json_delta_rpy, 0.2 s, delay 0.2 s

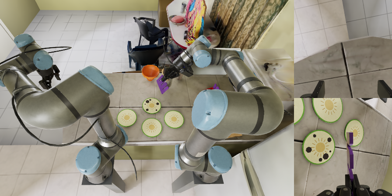R 464 -71 254, -16 61 -77, -21 74 63, 6. L 430 581 242, 0 0 -100, 99 -17 0, 79. Camera -191 47 997, 57 -2 -82, -1 -100 1

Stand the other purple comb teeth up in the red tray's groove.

{"right": {"position": {"x": 4.0, "y": -26.7, "z": -0.6}, "rotation": {"roll": -4.0, "pitch": -2.2, "yaw": 0.4}, "grip": 0.01}}
